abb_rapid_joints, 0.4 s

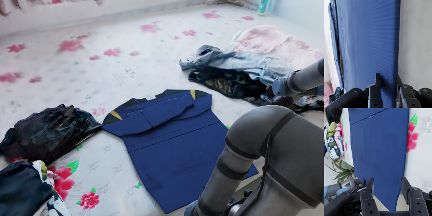R joints -116 -92 -138 -72 143 -39, 269 -349 110, 6 86 -51, -3 -51 -86, 43. L joints -172 -134 -153 38 148 23, 138 1 10, 86 -6 -50, -50 4 -86, 21. Camera -208 392 866, 66 -36 -66, -47 -88 0
T_ROB_R: MoveAbsJ [-116.0,-92.0,-138.4,-72.0,143.0,-39.5], vmax, fine, tool0;
T_ROB_R: g_MoveTo 42.5;
T_ROB_L: MoveAbsJ [-171.8,-133.8,-153.3,37.7,147.7,23.0], vmax, fine, tool0;
T_ROB_L: g_MoveTo 21.0;

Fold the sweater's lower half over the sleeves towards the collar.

T_ROB_R: g_MoveTo 42.2;
T_ROB_L: MoveAbsJ [-172.0,-129.8,-154.0,34.2,147.7,22.8], vmax, fine, tool0;
T_ROB_L: g_MoveTo 0.1;
